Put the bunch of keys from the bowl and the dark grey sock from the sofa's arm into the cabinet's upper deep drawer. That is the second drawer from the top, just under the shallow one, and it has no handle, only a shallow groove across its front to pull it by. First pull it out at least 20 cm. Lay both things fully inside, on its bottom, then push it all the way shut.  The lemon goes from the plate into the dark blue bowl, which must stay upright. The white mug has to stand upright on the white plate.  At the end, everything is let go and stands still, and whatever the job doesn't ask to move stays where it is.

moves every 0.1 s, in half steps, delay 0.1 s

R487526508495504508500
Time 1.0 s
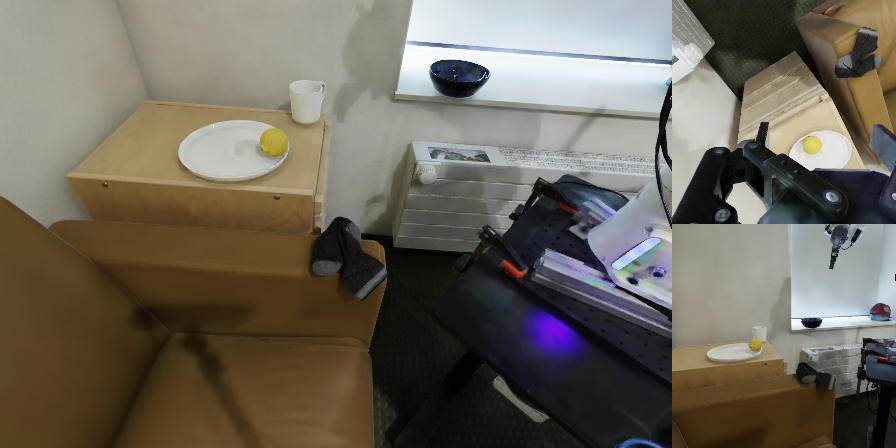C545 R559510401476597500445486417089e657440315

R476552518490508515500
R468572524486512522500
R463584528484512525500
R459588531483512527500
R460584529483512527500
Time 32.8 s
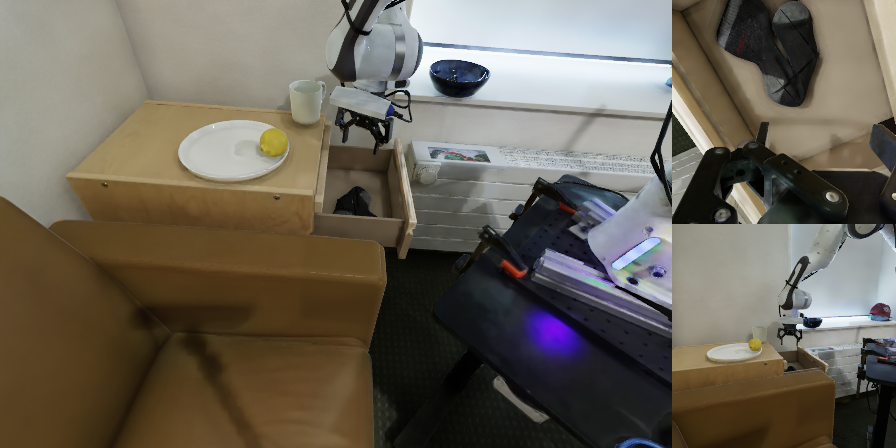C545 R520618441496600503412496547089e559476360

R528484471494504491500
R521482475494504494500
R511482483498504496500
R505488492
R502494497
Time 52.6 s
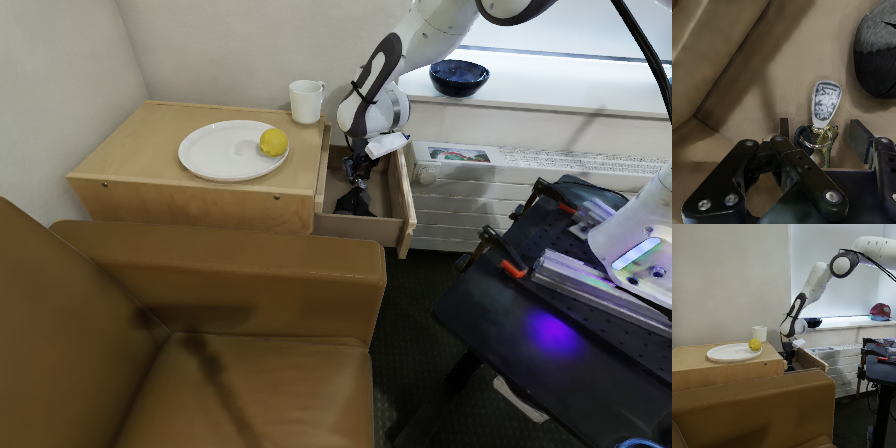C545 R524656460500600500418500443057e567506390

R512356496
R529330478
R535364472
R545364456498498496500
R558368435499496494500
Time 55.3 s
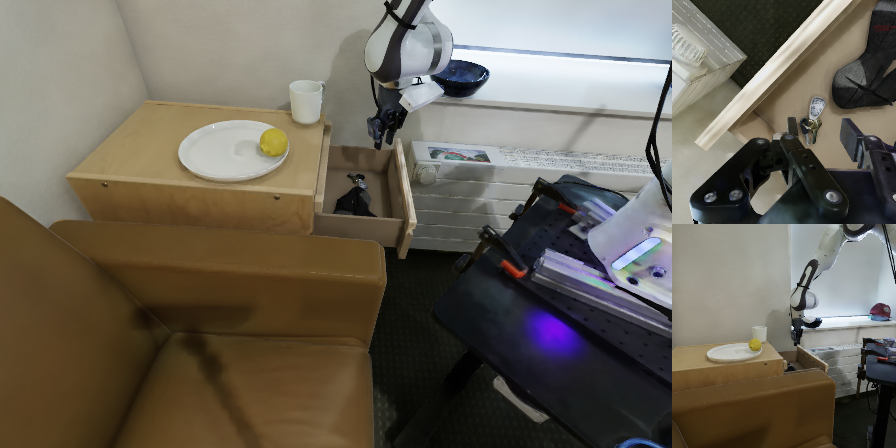C545 R541620450500600502428502430035e576469381

R587492458499448509489
R585490457499448509478
R583490456500448507488
R578498457500446507478
R570506457500444507487
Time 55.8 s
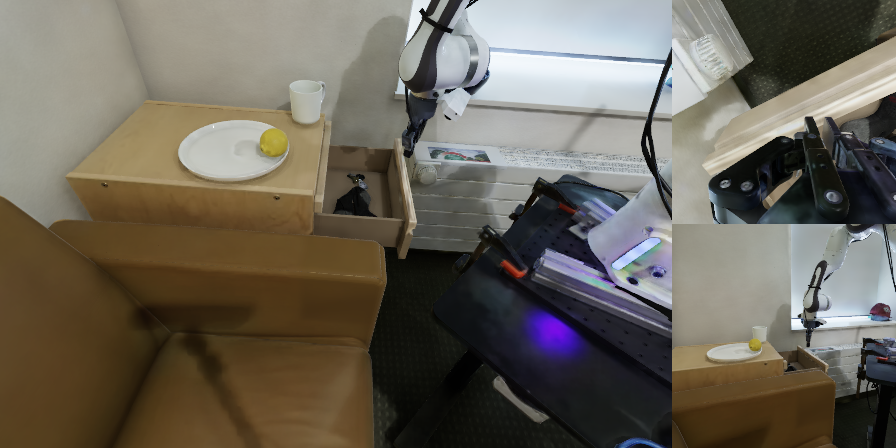C545 R558622445497600502454500411011e586464387

R548528459500444507489
R527546462502444508500
R486558470502448511500
R453570477501454513500
R447564487500464512500
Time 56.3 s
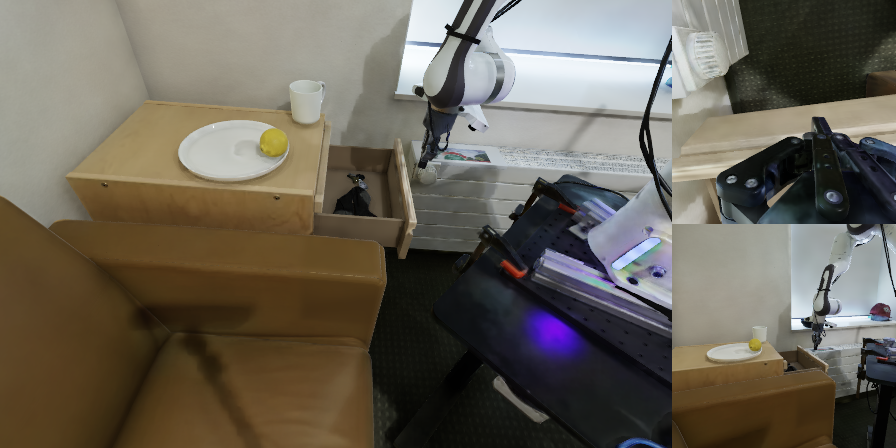C545 R563629437493600501486500401000e593465393

R426546500501478513500
R413530513502490516500
R403516518502496516500
R392512520501498517500
R382510521500498519500
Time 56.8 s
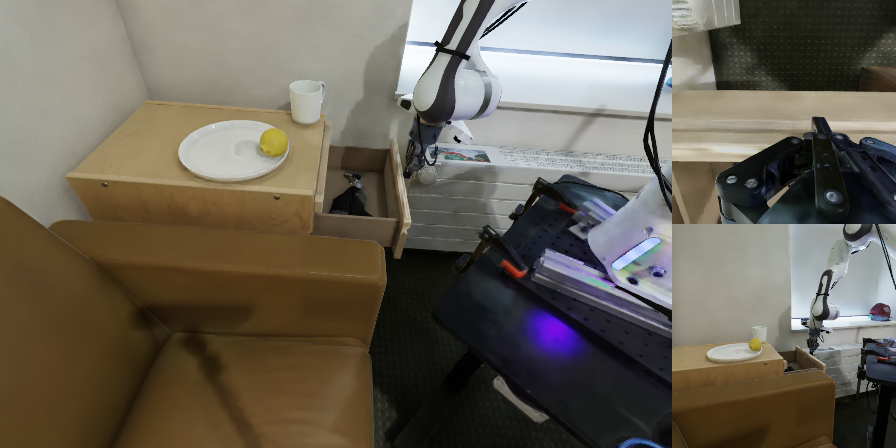C545 R551633435487599501495500400000e592472397

R380510520500500519500
R375510519500502519500
R375508519500504519500
R377508521500506519500
R375508519500506519500
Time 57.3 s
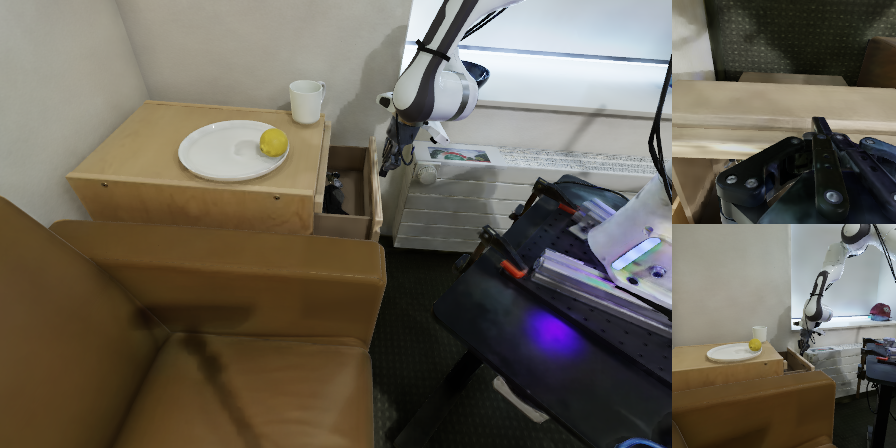C545 R533634436478598501498500400000e589476398

R373508520500506519500
R373508520500506519500
R371506519499506516500
R375506519499506516500
R385506519499506513500
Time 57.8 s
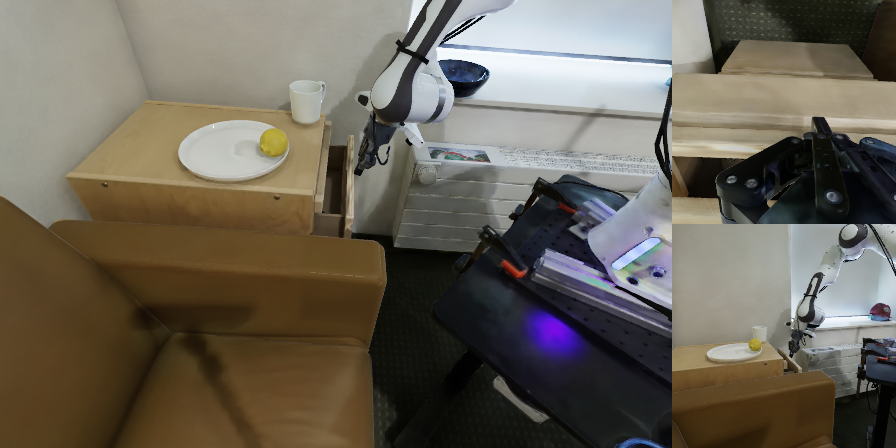C545 R516634437471596502498501400000e586481399

R403506518498506511500
R415508517497506508500
R428508515496506507500
R436508514495506504500
R449508512495506504500
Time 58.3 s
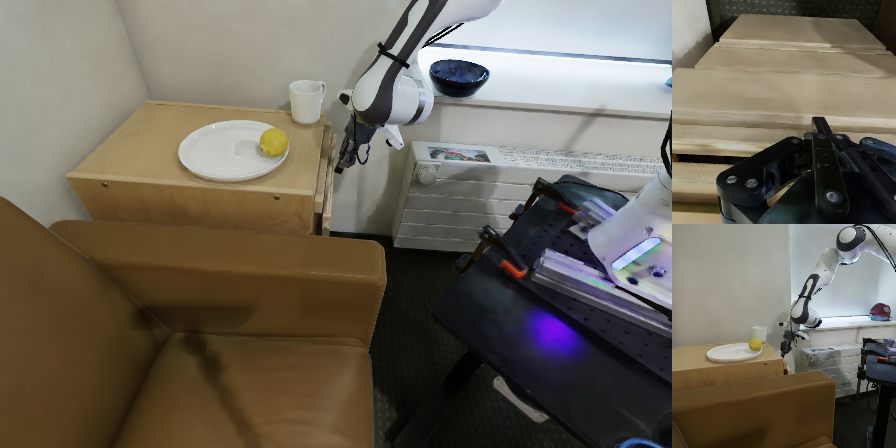C545 R504634438467594502498502400000e582486398

R456508512496506502500
R459508512496506502500
R461508513494506501500
R461508513496506500500
R459508512497504501500
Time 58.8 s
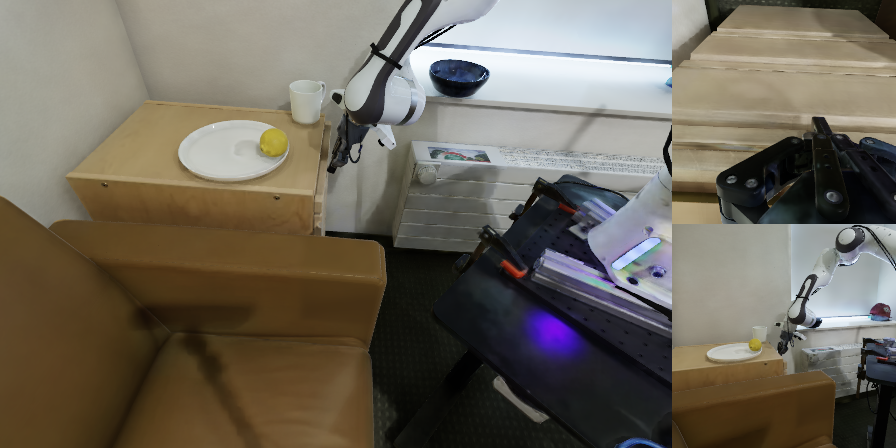C545 R501634439467594502497501400000e580487397

R459506512
R459506509498504503500
R459504509496506502500
R459504509495506504500
R459504509497506505500
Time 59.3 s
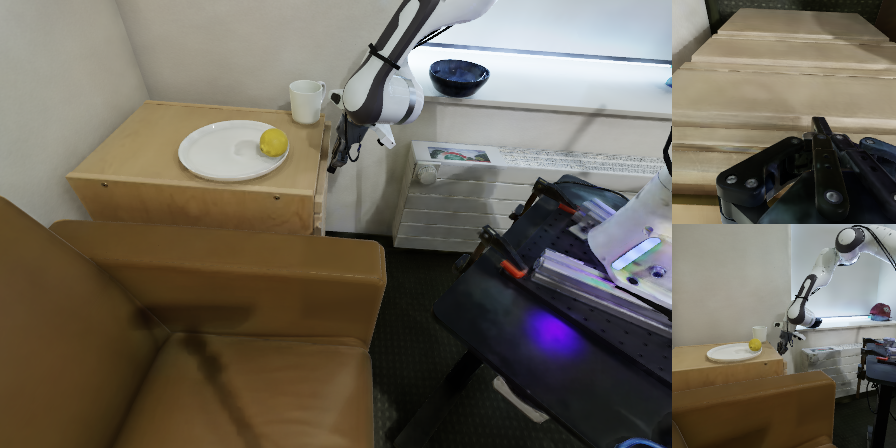C545 R501634439468595502497501400000e580487397

R459504509497504505500
R459504509497504505500
R459504509497504505500
R459504509497504505500
R493470507497504505500
R528438504497504505500
R536392500496512500517
R545354489494516494517
R535332475493522486535
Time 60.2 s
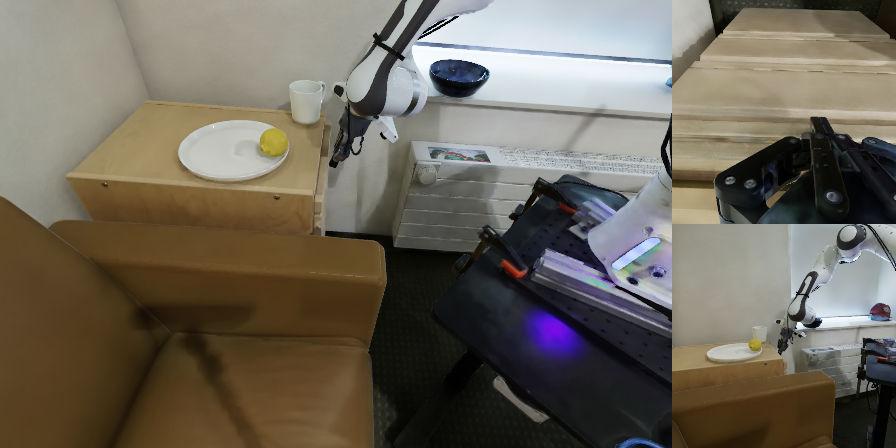C545 R503625441467594504494502400013e581480393

R525322461489526481526
R499326454489532476540
R475334450487536475533
R452376452489534476532
R441414459490530479523
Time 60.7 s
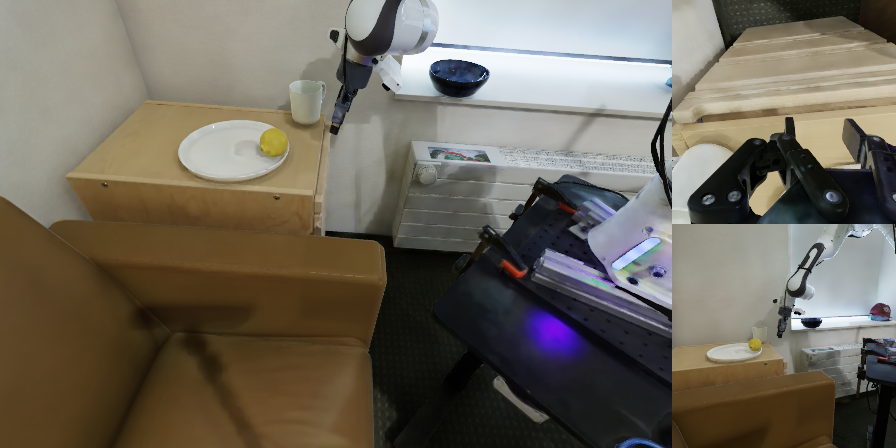C545 R500595435479598504478499402057e581460377

R435450475491526480514
R428478487493524481511
R417494492495522482507
R411504495494520484505
R403510495494520484507
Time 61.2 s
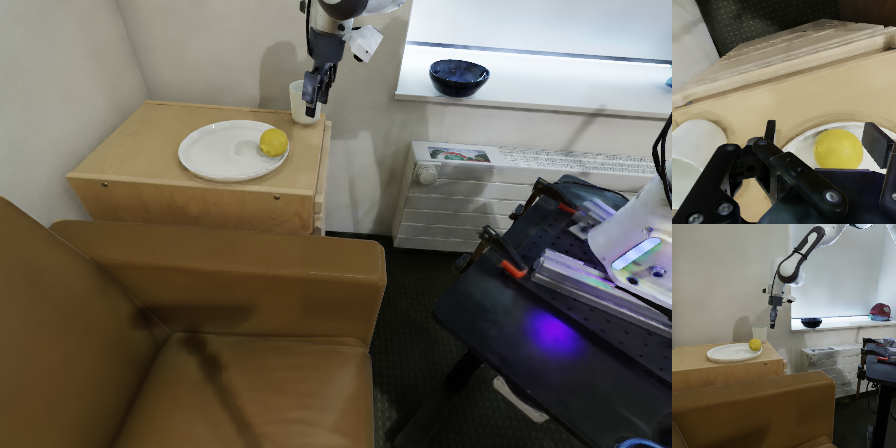C545 R487586429489599502465498406078e576460368

R408512498495518485507
R416512501497516486505
R427512503496512488500
R445512505498510489500
R453510506497508491500
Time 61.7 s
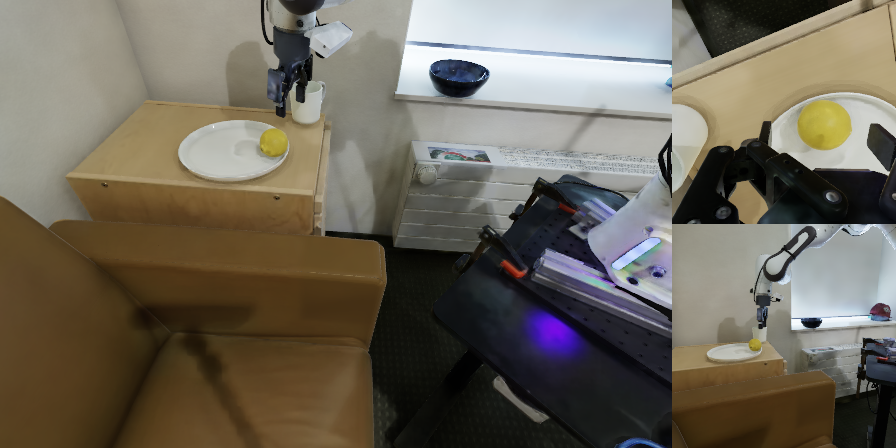C545 R474586427495600501457499410085e568468368

R459508504498508492500
R463506502498508492500
R466506502498506492500
R468506498497506493500
R469506499497506493500
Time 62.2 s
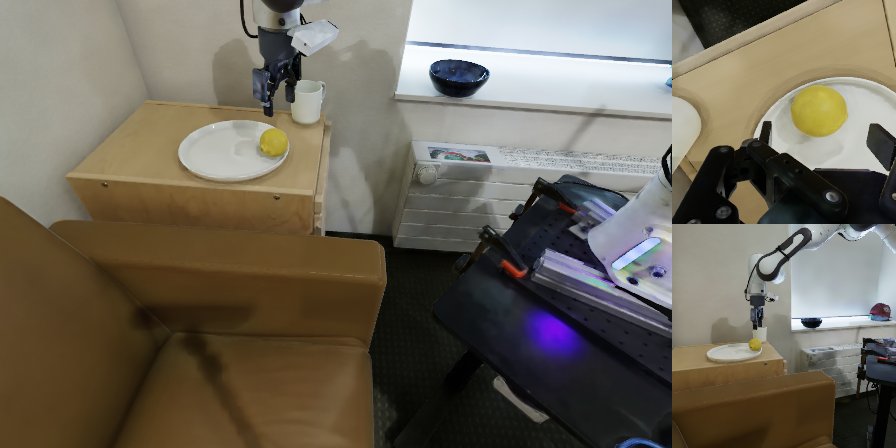C545 R469586427497600501454499411085e564473368

R472508499497506493500
R477508499497504493500
R481508500499504494500
R486506500
R490506501
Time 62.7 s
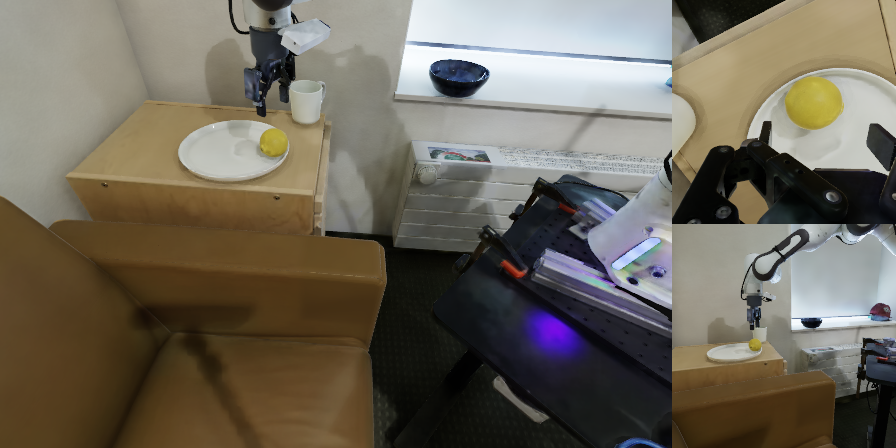C545 R466586427498600501453500412085e563476369

R493506500
R494506498
R494506498
R494504498
R493502500
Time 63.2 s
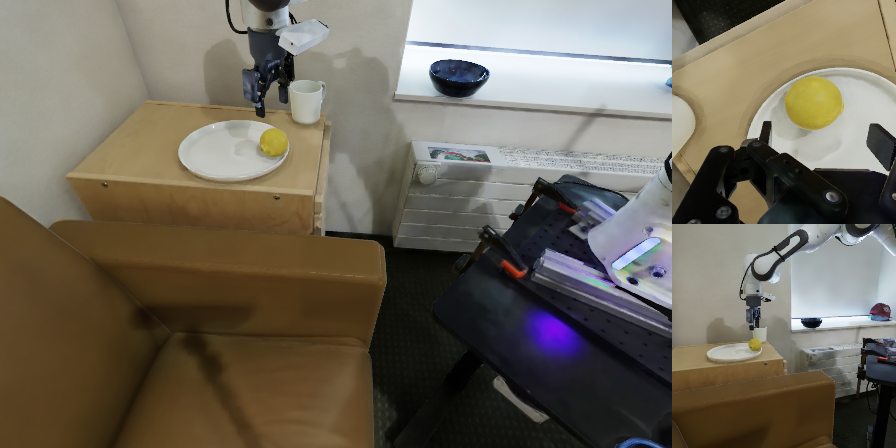C545 R465587426500600500452500412085e562478369

R496500500
R499500502
hold
hold
hold
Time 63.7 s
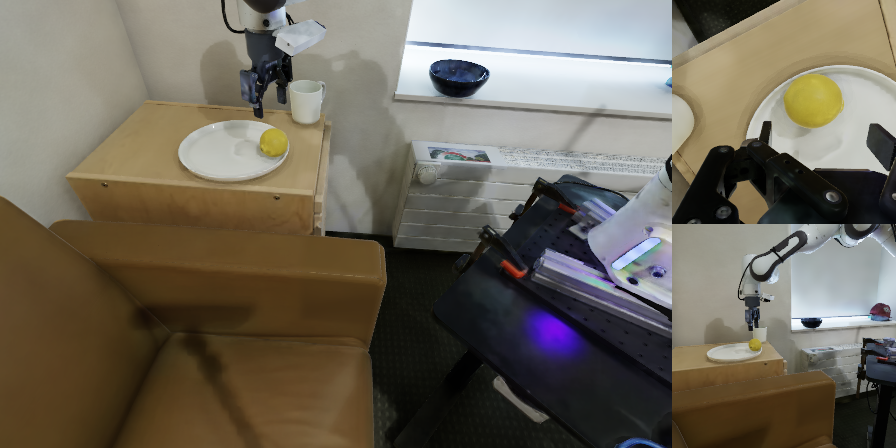C545 R465587427500600500452500412085e561480369

hold
R498528496
R494558494
R494558494
R488562497
R481560497
R478556500501500506500
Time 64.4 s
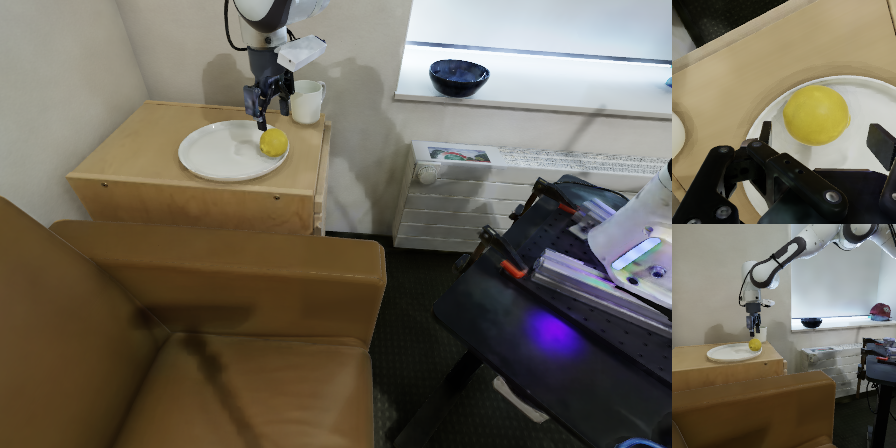C545 R466596426503600499452501412085e559484369

R480556501500500507500
R480550501500500507500
R483544501500500507500
R484536499500500507500
R484530499500500507500
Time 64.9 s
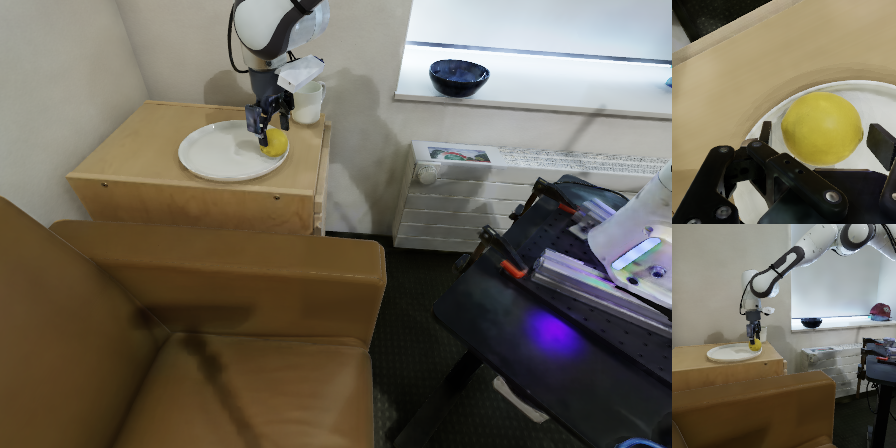C545 R466605426503600500452502412085e557489370

R485522497500500507500
R488518497500500507500
R486512496500502507500
R486508496500502507500
R486504496498502506460
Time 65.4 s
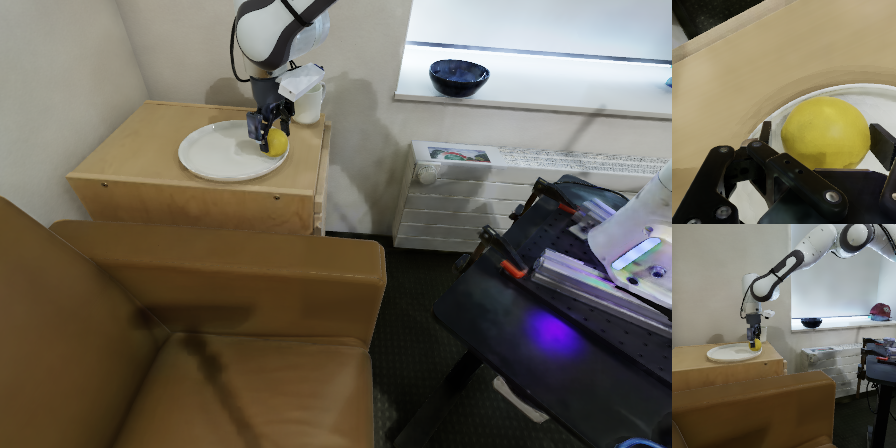C545 R466608426503600500452502412085e557491370

R488504497498500506460
R487504499498500506460
R489506498498500506460
R491506496498500506460
R491506496498500506460
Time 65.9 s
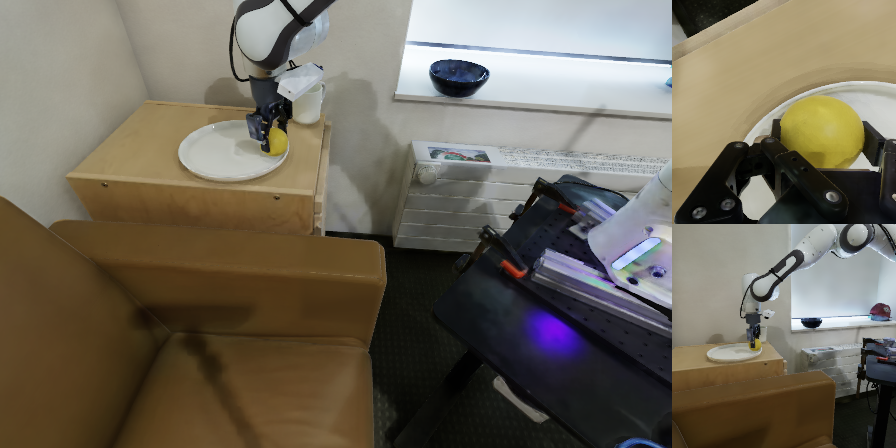C545 R465608426503600501452502412069e557491370

R496498495498500506460
R499488494
R502452494
R505416492
R515380495
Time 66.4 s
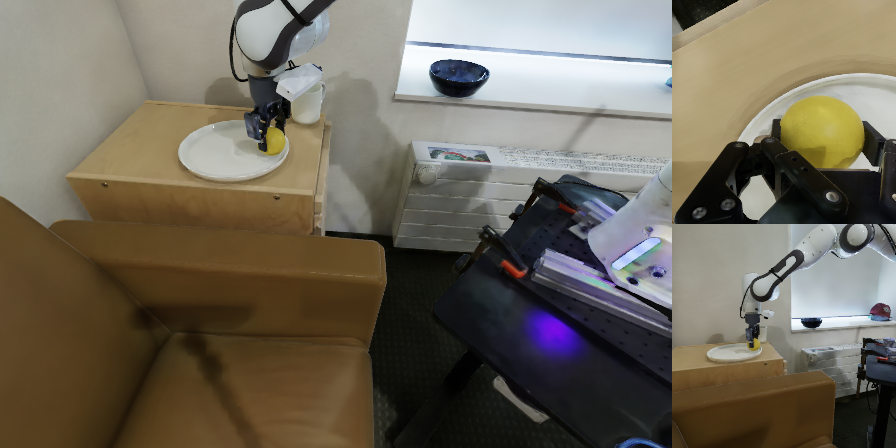C545 R463606426500600501452501412069e558489370

R525356497
R550350504496500495490
R569356511494500494490
R568396508495498492490
R561436501495496492490
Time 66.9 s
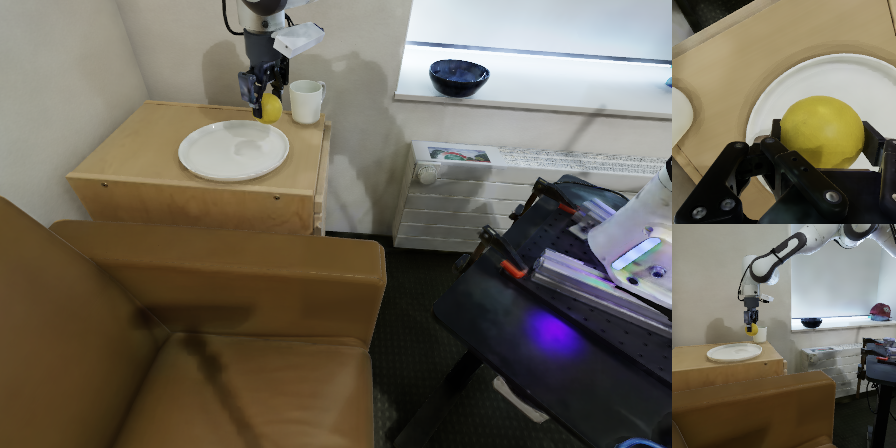C545 R464584429497600501450499413069e562479370

R549468491497496493490
R538484486497494493490
R532486487499494494490
R526480489499494494490
R523478491500496496490
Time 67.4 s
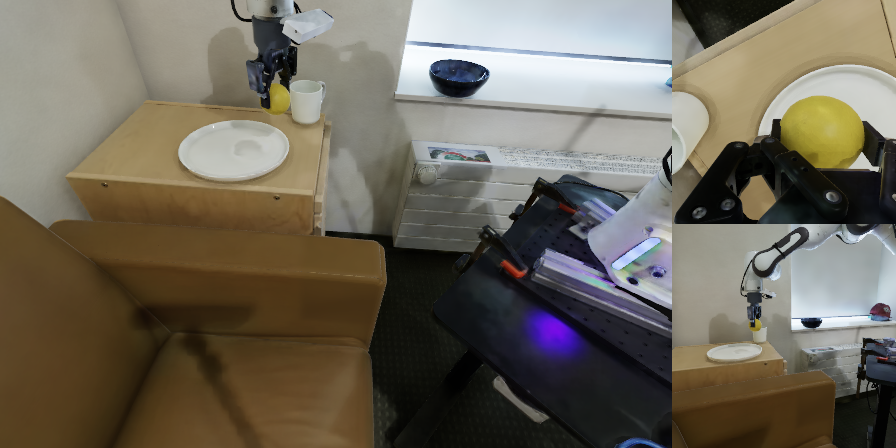C545 R468582429499600500451499413069e564474369

R518480495
R514486497
R509496501
R505502503
R500506504
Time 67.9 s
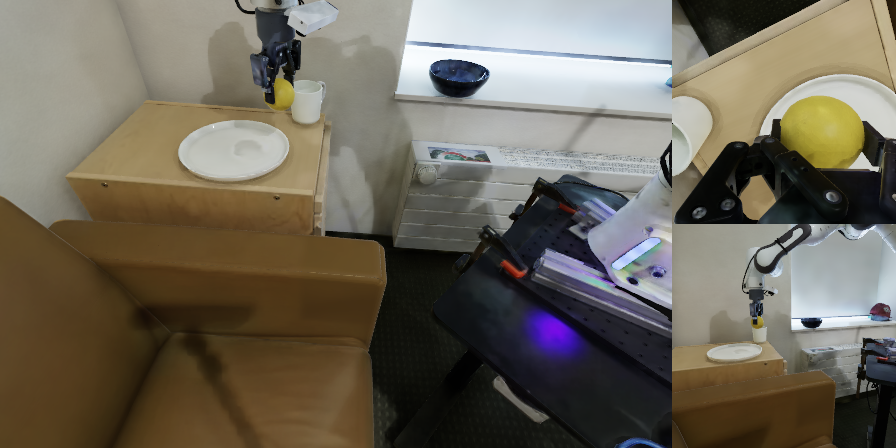C545 R470579428500600500452500412069e566471368

R497506505
R495504504
R493504503
R493504503
R493502503
R493502503
R495504504
R495502504
R495502504
R492502505
R493502503
R496502502
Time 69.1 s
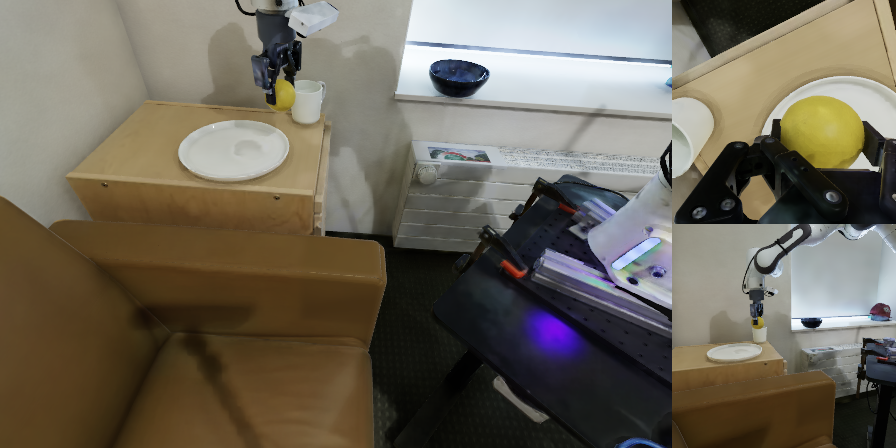C545 R470580428500600500452500412069e565472368

hold
hold
hold
hold
R525492516500506500490
R549486532500510500490
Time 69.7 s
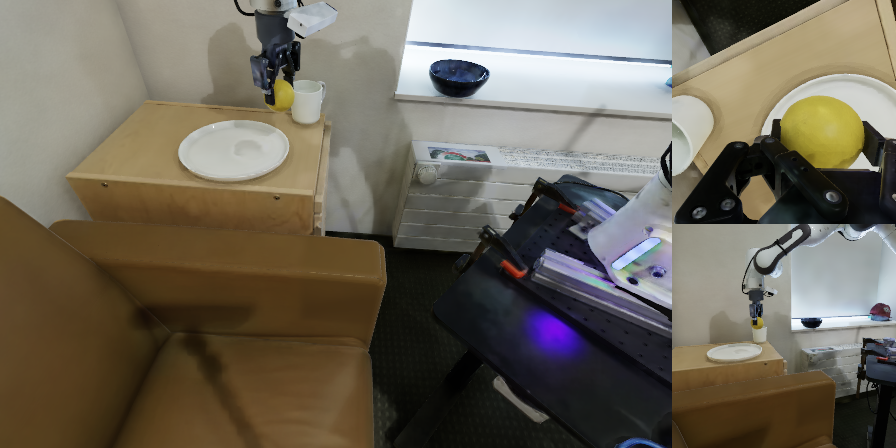C545 R470580429500600500452501412069e566472369

R570480543497514501490
R586476544497518501490
R595472538496518502490
R596470531496518502490
R597472523497518505490
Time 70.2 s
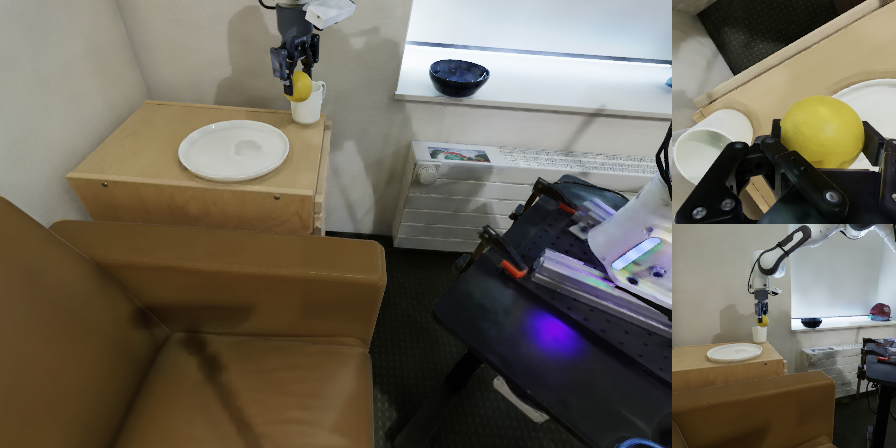C545 R483578441503600501444503417069e569468371

R597476520497518505490
R595480516496518507490
R596484514496518507490
R597486513497518508490
R595486511496518509490
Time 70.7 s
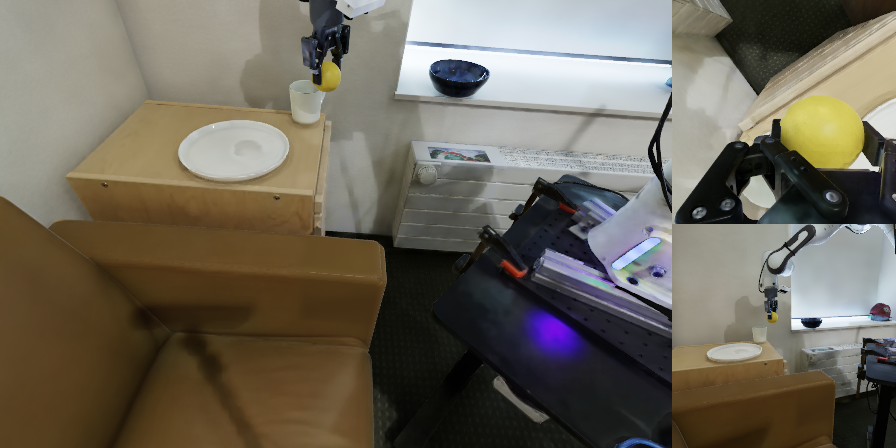C545 R499575450504600501437504423069e576462372

R596488510496520509490
R596486510496520509490
R593488510496518509490
R593488510496518509490
R593488510498518511490
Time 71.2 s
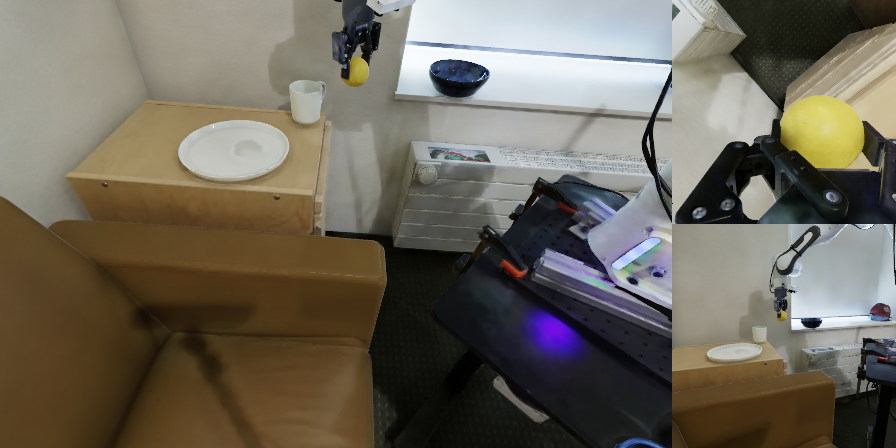C545 R516574457504600501428504431069e582457373

R591488511498516511490
R591488511498516511490
R591488511498516511490
R589488510498514511490
R589488513498514511490
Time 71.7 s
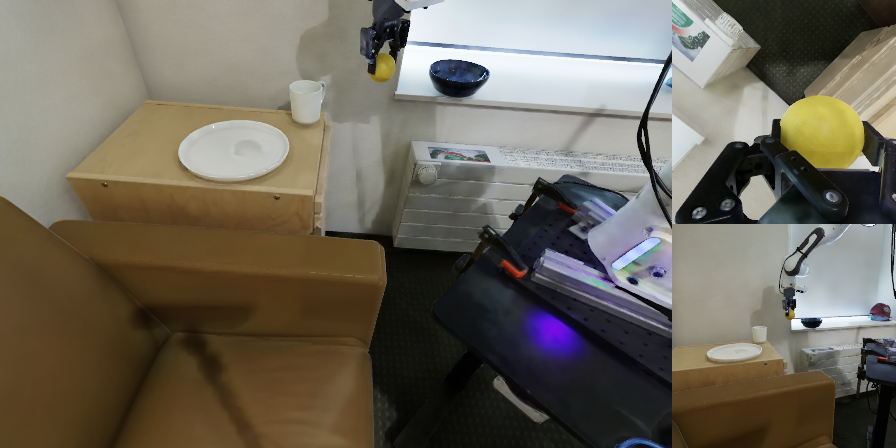C545 R533573465504600501421504439069e588453375

R589488513498514511490
R587490513498516511490
R587490513498516511490
R584490514499516509490
R581490514501514510490
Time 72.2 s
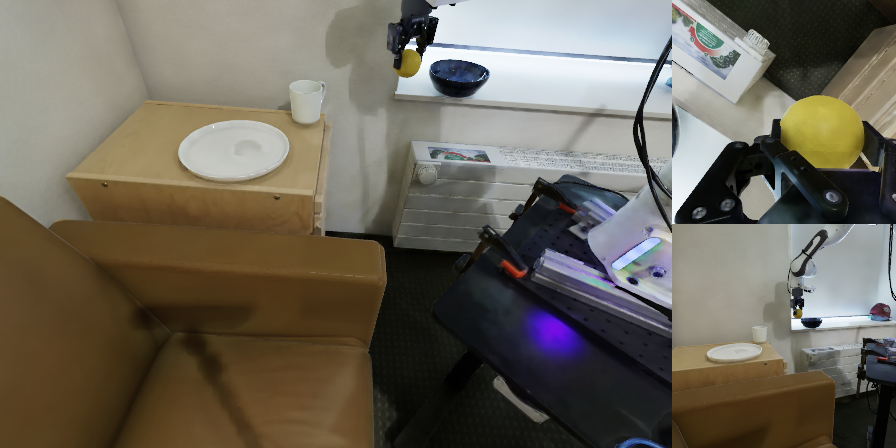C545 R551572472505600500415504448069e593451377

R579490518501514510490
R580490521500514512490
R577490524500514512490
R576490530500516512490
R573490535501516510490
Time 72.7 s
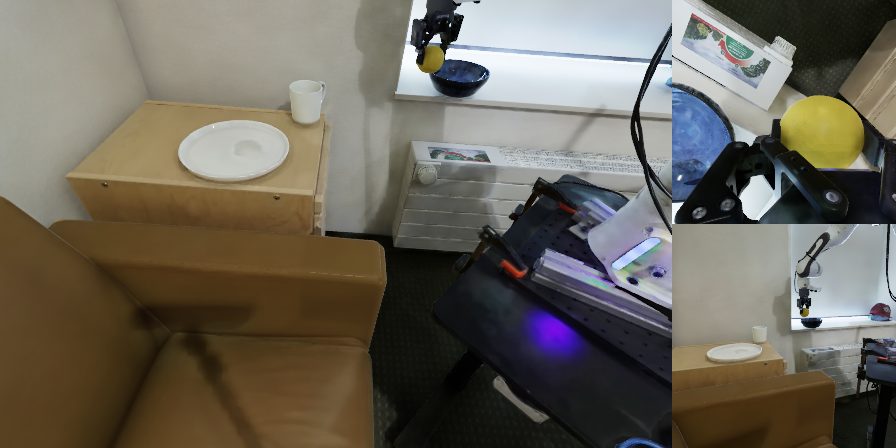C545 R567571480504600500410504457069e598451379

R568490539501516510490
R562490547499516509490
R560492555499516509490
R557496559497514508490
R553500565497514508490
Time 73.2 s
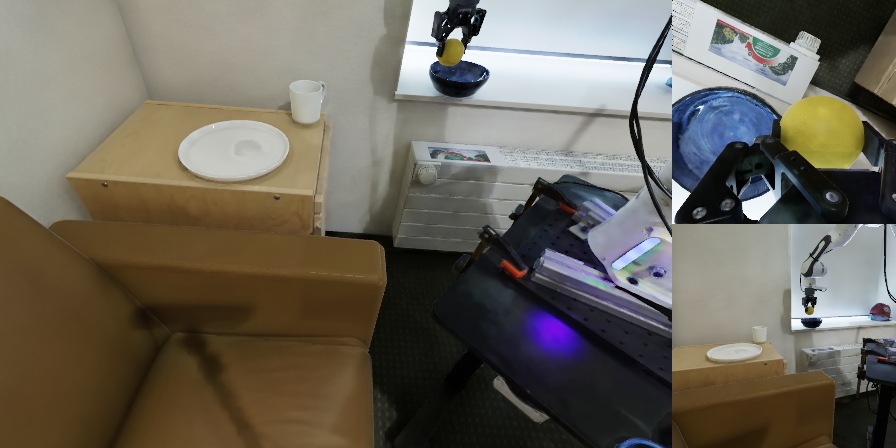C545 R582569490503600501406503467069e601452383

R551502569496514507490
R549502572497514505490
R548502576497514505490
R546504580498516506490
R546506580497516508490
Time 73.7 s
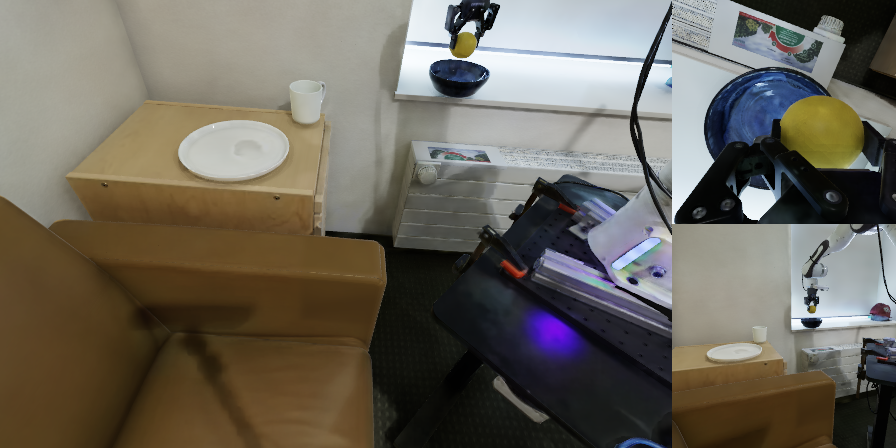C545 R593567503503600501403503476069e603458391

R540530574497516508490
R538552567497514508490
R529566559498512506490
R513584542498508506490
R500592526498504506490
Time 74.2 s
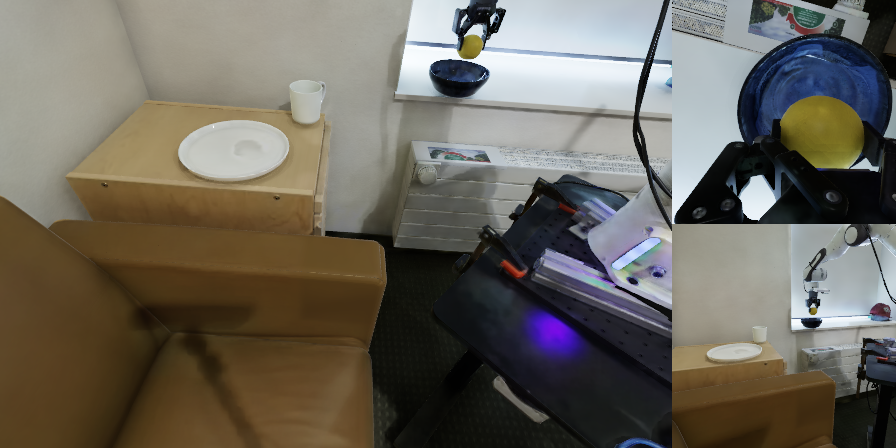C545 R602575514503600500401503484069e604468400

R491590518499502509490
R487570516502502508490
R490558515503502509490
R491546513503502509490
R491540513505502510490
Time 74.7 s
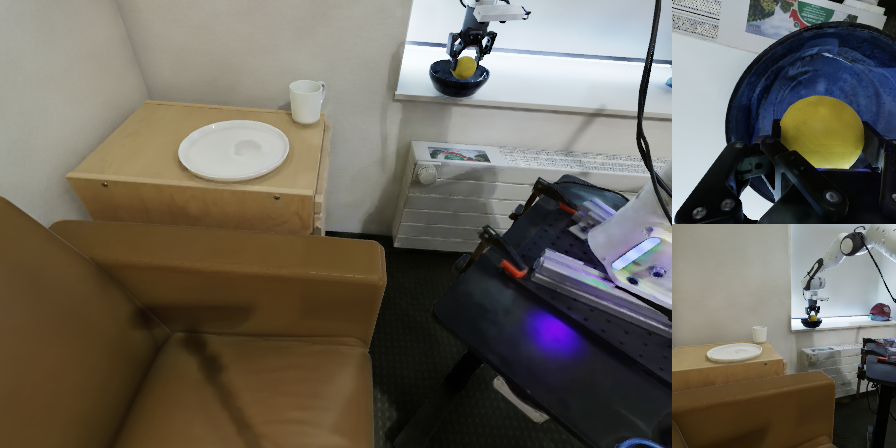C545 R602588514505600498401504484069e603476405

R491536513505502510490
R492530512505502510490
R493526510503502509490
R492518509503502509490
R491518511502502511490
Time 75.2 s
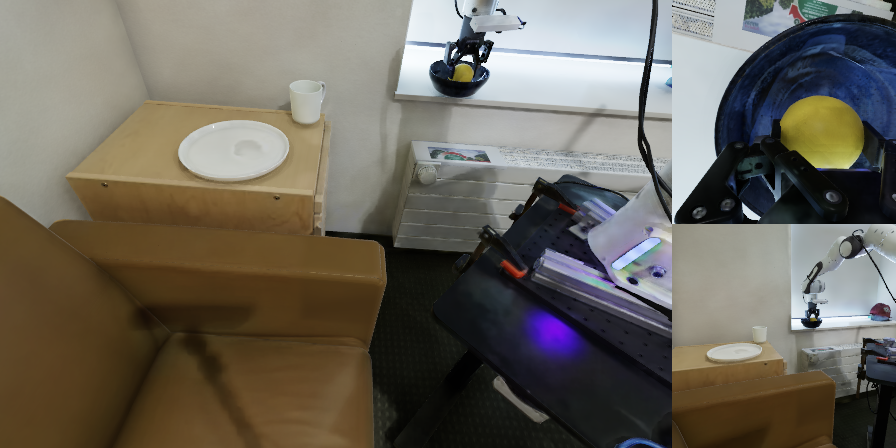C545 R602593514505600498401504484069e603479406

R491520511504502512490
R493524510505502510490
R493520510505502510490
R495516508503502509490
R493510507503502509490
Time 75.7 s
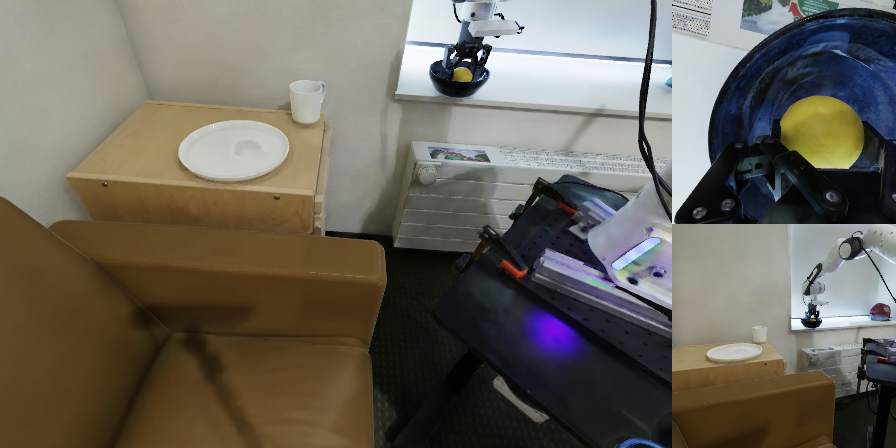C545 R602596515504600498401504484069e603480407

R493508507503502509490
R493508507503502509490
R493508507503502509490
R493508507503500509490
R494508506503500507490
R494508501
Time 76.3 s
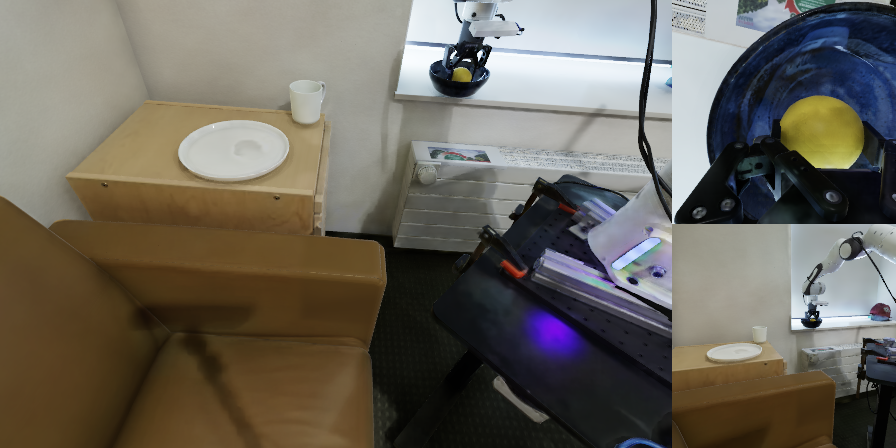C545 R602596516501600499401501485069e604480407

R494506501
R494506498
R495506497
R495506497
R498508496
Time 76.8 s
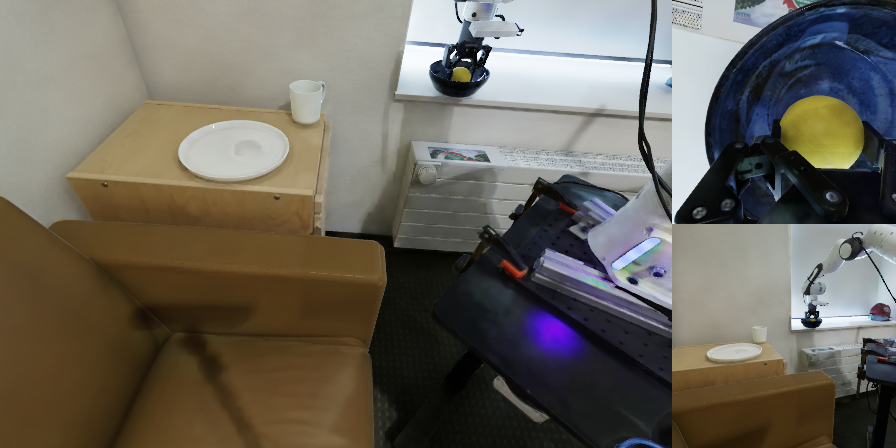C545 R601596516500600500401500485069e604481407

R499506494499500502520
R499506494499500502520
R499506494499500502520
R502502494498500499513
R507476497
